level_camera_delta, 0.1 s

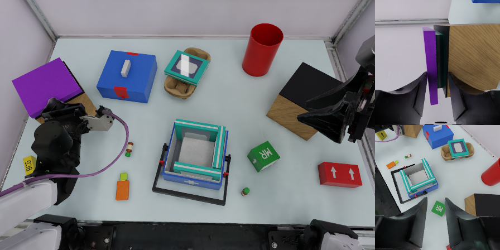R 217 371 218, -75 38 54, 58 0 81, 34. L -364 550 341, -23 17 96, 10 98 -15, 38. Camera 707, -1 89 45, 100 1 0

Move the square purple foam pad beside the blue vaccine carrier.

R500499498500500500501 L501491505502501499501
